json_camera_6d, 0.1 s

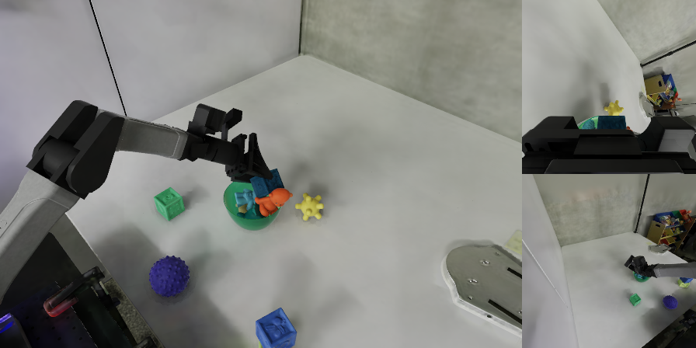R 5 14 887, 84 21 51, 54 -24 -80, 46. Camera 724, 0 -73 -68
{"arm": {"position": [0.005, 0.014, 0.887], "rotation": [0.046, -0.948, 0.316, 0.545, -0.241, -0.803], "gripper": 0.046}}

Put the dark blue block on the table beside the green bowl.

{"arm": {"position": [0.007, 0.005, 0.881], "rotation": [0.040, -0.954, 0.298, 0.537, -0.231, -0.812], "gripper": 0.001}}
